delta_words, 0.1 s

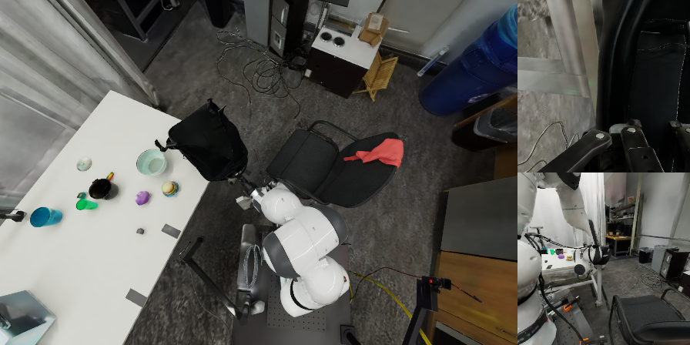R -133 1006 270, -67 27 69, -19 -96 20, 20. Camera 1089, 0 96 27, 100 0 0

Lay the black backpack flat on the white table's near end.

R left 16 down 18 away 6 tipaway 2 tipleft 2 close 19
